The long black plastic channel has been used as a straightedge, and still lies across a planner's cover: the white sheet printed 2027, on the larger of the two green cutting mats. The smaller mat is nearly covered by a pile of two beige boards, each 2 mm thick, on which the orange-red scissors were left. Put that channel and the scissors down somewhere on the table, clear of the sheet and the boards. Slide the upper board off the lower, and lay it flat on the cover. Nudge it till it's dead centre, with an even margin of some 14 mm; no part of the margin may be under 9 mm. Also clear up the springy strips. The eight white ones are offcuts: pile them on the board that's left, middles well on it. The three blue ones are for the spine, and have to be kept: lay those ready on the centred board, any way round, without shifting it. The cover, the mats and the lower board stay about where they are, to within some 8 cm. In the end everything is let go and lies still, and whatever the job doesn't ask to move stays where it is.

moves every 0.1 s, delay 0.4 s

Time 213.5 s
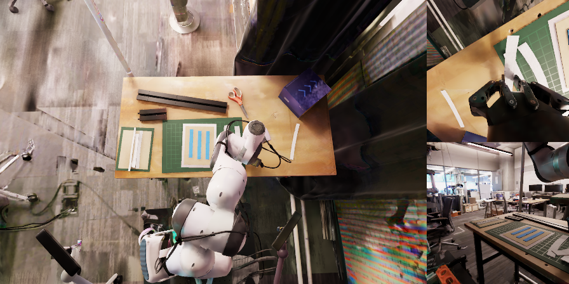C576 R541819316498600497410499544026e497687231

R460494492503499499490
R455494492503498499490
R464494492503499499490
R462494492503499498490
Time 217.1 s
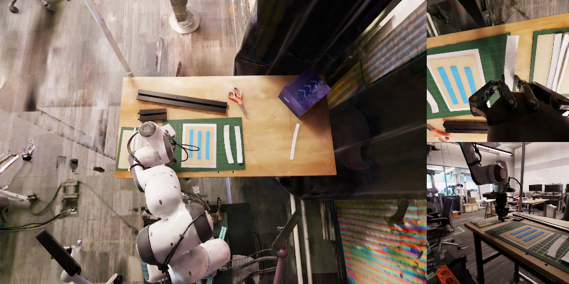C576 R434817316498600499401498513026e473686226

R489499500501501497490
R492499500
R493498499
R494498499500501498490
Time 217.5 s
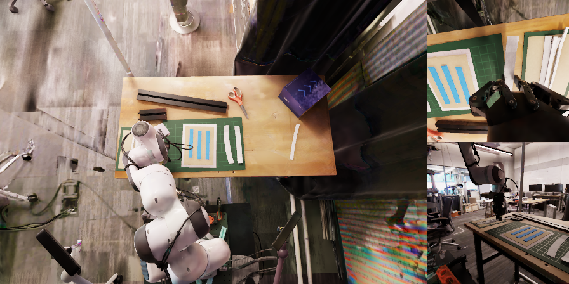C576 R427817316498600499401498511026e471687228

R493498499
R496498499
R498498499
R500499499501502498490
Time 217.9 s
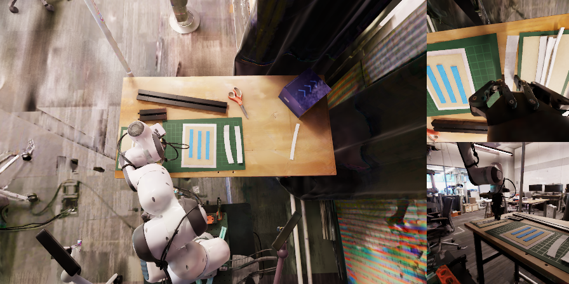C576 R424818316498600499401498510026e470688229

R502498498501502498490
R502498498501502498490
R502498498501503498490
R502498498
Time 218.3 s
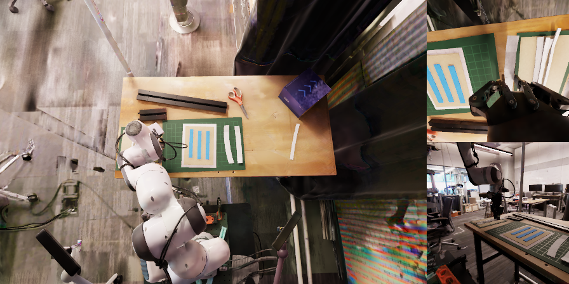C576 R423817317498600499400498509026e469688229

R502498498
R503498498
R504498499
R503498499
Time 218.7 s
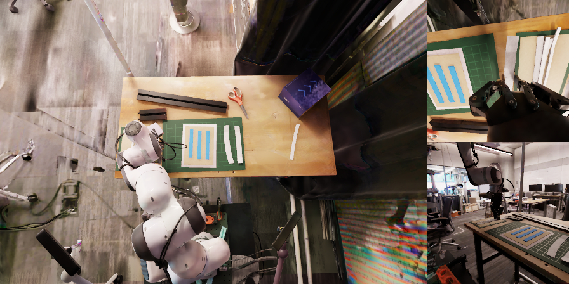C576 R422818317499600499401499511026e469688229

R502498499
R501498498
R500498498
R500499498
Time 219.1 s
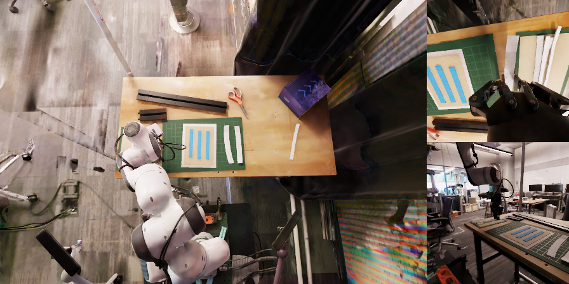C576 R423818317500600500401500512026e469688229

R501500498
R501501498
R501501498
hold
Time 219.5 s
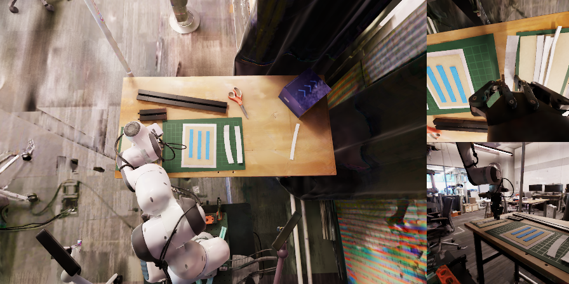C576 R423817317500600500401500512026e469688229

hold
hold
hold
hold
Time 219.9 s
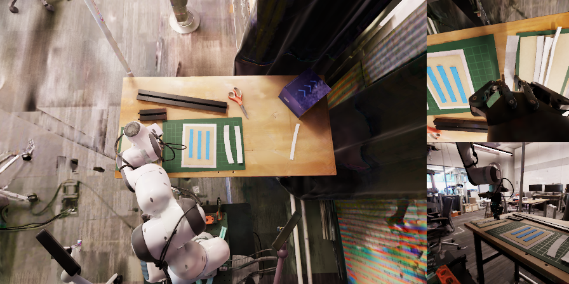C576 R423817316500600500401500512026e469688228

hold
R485500502500498500490
R470500502500497500490
R456500503500496500490
R461501505500497500490
R458505507499497500490
R457508510499497499490
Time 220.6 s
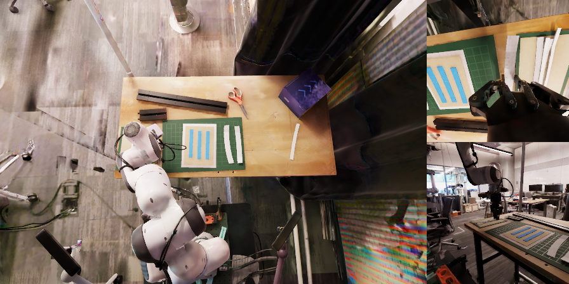C576 R422817316500600500401500511026e469688228

R452509511499496499490
R457518510498497499490
R464527510498498499490
R478528510
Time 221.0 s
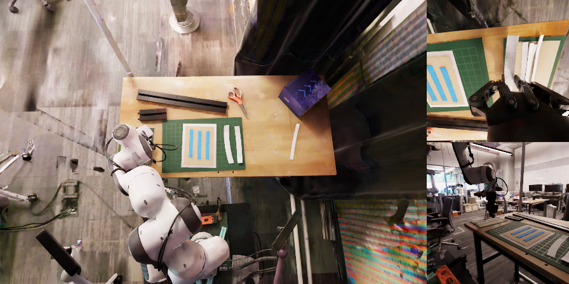C576 R411815314499600501400499507026e466689228

R487526510
R491519510
R492514510
R492510510
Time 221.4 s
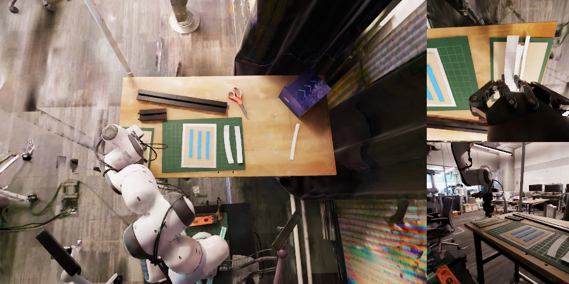C576 R400818314500600501400499503026e461692232

R492509510
R492508510501500501514
R492507510501500501511
R492507509500501501511
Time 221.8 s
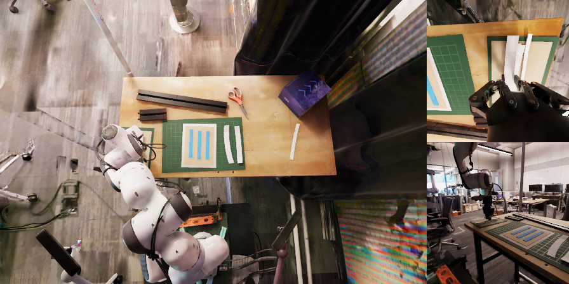C576 R400823314501600499400501503026e459695234

R492507509
R500494508500500501514
R508480506500500501514
R525478504500499501511
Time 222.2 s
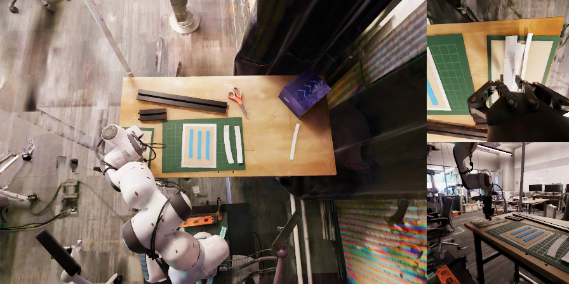C576 R399823315501600500400501503034e459695235

R539481500
R551486496498497500500
R544490490498497499500
R545492488498497500500
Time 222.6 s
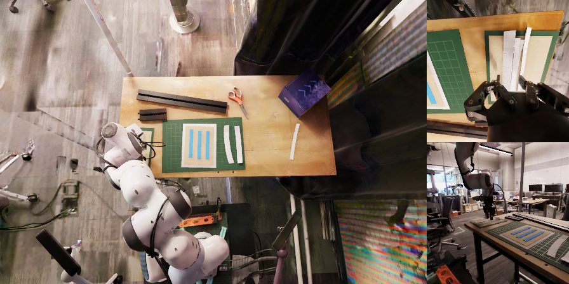C576 R399822318500600501400500504050e459696236

R546493488499496500500
R551494489499496500500
R542494490500496501500
R544494490500496501500
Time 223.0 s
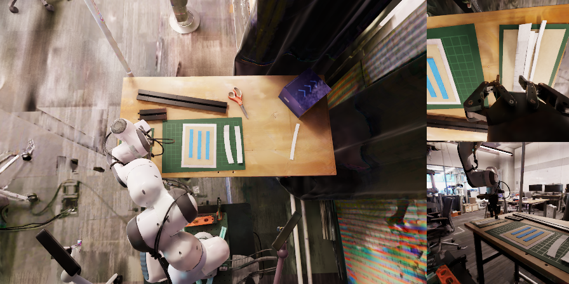C576 R410820321500600501400500505051e463693235

R545493490500496501500
R550493490500496501500
R540493490500496502500
R541494490500497502500
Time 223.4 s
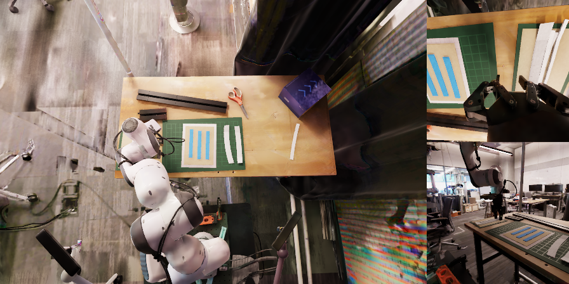C576 R422820322501600500400501504051e467691233

R542494490500497502500
R547494490500496502500
R538494490500496502500
R539494490500497502500
